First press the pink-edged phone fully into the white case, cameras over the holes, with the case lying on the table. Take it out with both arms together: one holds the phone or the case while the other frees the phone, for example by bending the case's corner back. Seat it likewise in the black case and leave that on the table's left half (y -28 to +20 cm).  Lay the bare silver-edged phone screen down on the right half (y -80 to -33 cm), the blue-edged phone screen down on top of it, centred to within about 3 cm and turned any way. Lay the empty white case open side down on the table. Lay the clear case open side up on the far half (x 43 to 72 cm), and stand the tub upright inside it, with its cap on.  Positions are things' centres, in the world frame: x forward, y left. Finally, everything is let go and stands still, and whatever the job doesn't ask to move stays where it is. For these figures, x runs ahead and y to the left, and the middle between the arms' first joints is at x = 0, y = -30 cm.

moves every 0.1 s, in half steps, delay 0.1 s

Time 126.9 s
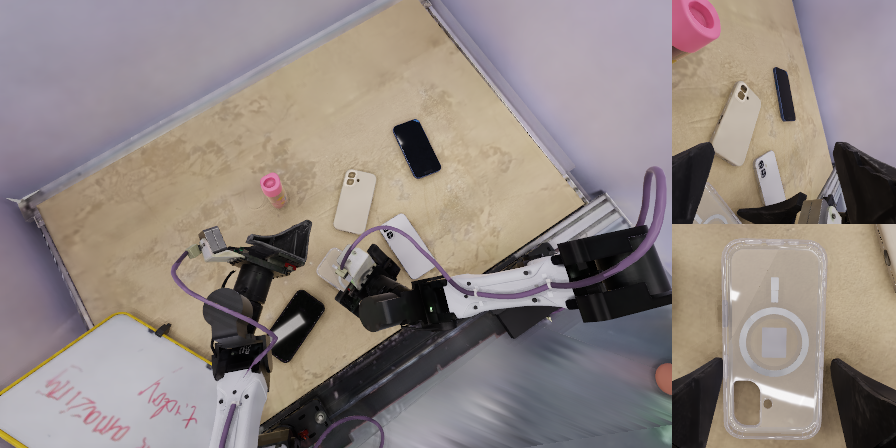C579 R505710259441571539558503581075 L475670283522522595558419505090

R496500498500502500488 L473548508491484563500
R496492498500502500488 L469548509491484563500
R496484498500502500488 L467546510493484562500
R496462498 L467548510490484561500
R496440498 L470552511490484561500
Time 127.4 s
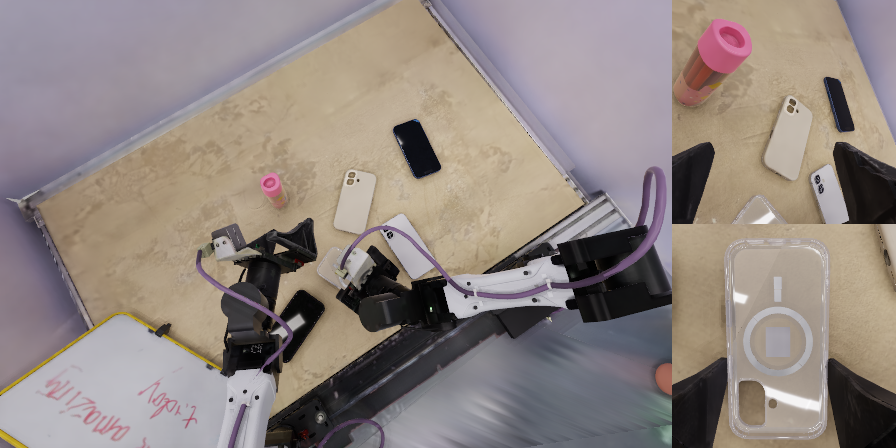C579 R505710259442571539558503581075 L472675285507527596581442510090

R503420513 L470556514489484563500
R510404525 L468554515489484563500
R519418553 L471544518492484557500
R527440576 L472530520495486552500
R531460590 L475522520499486547500
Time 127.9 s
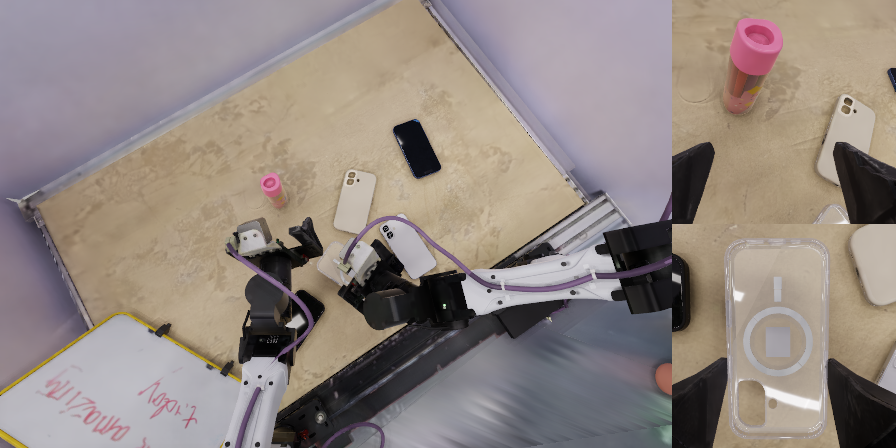C579 R506698262440569540559504580075 L470682287492532595593469518090

R531480590501496494490 L475520520499488544500
R532492585501492494490 L478518520499488544500
R526496584499490496490 L481518521498488542500
R515496554499488498490 L486512514498490532500
R499488554500488503490 L488510507497492522500
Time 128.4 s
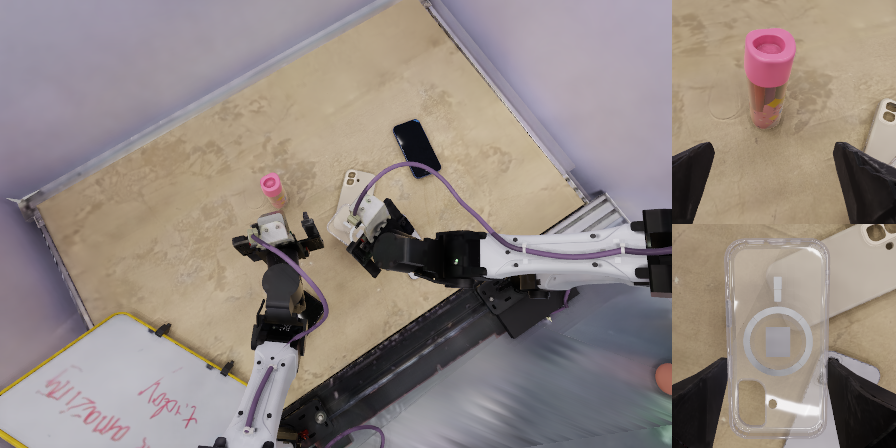C579 R512695281445571543563501578075 L468685290481529594597492523090

R488484558499486506490 L488508502498494514500
R484482576499488508490 L491510502499496508500
R475482591499492508490 L496512501498498507500
R460480591500490510490 L497514500497498505500
R446476586500488510490 L499516498495500504500
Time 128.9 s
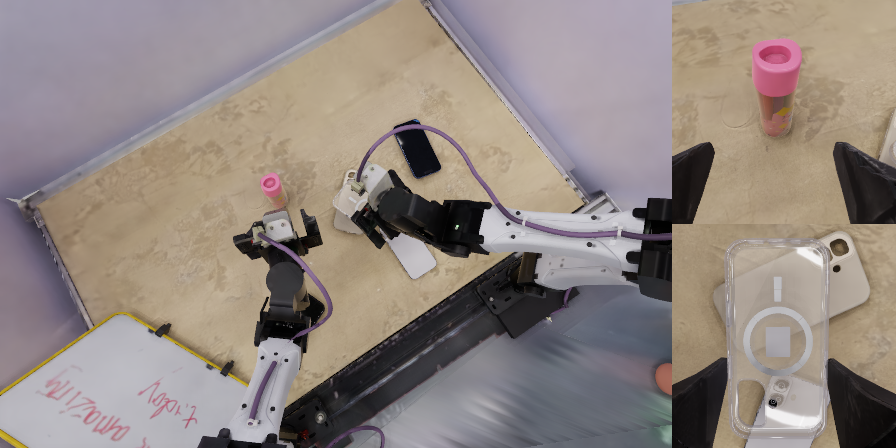C579 R513696297447573542563501578075 L466685291476527593597498525090

R439474587502488512490 L502510499
R436474587502488512490 L502504499
R433474583502488512490 L500502500
R429476582503490510490
R425476580503492510490
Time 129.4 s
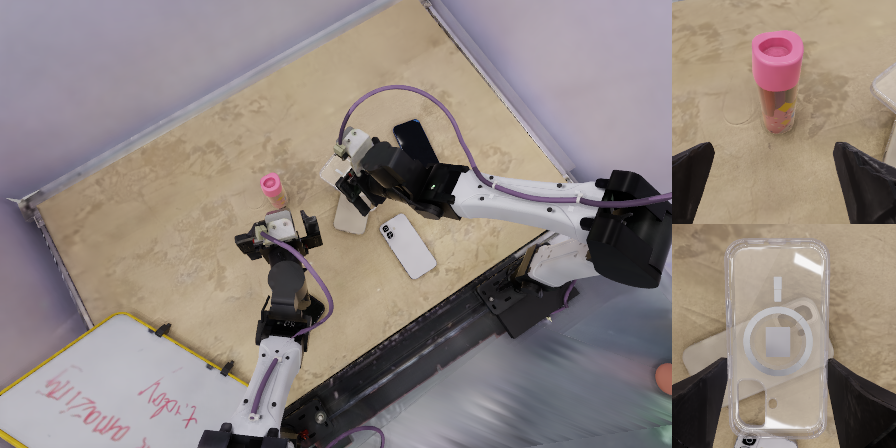C579 R506696312446573542562501578075 L466686291476528593597500525090

R424478575503492510490
R424484571502492509490
R425490567501494507490
R426496564499494506490
R433514553498494504490
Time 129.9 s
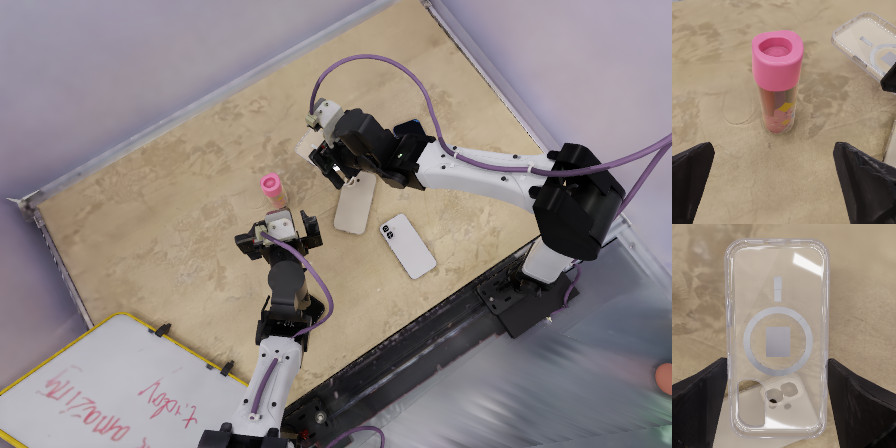C579 R492695326443570543561501579075 L466686291476528593597500525090

R442526543497494502490
R454534532497496502490
R460528527498496504490
R472508520499496506490
R478500517501496507490
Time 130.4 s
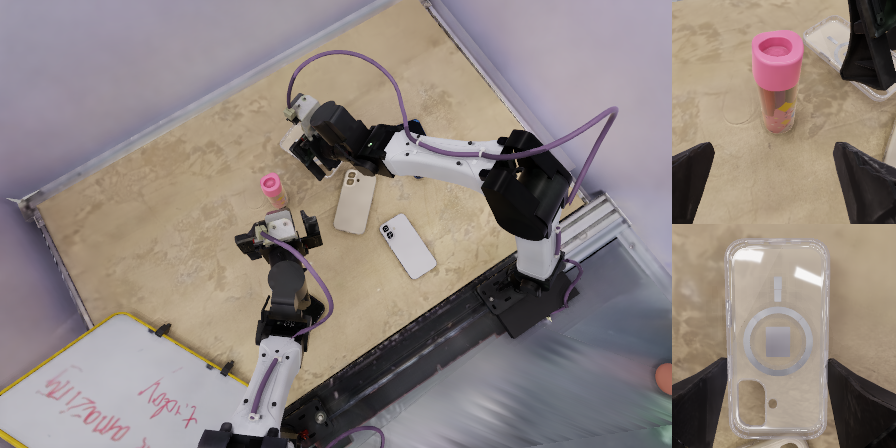C579 R483705332445573541561501580075 L466686291476528593597500525090

R481496515502496509490
R481496515503496510490
R481502515502496512490
R483502514502496512490
R484498512502496509490
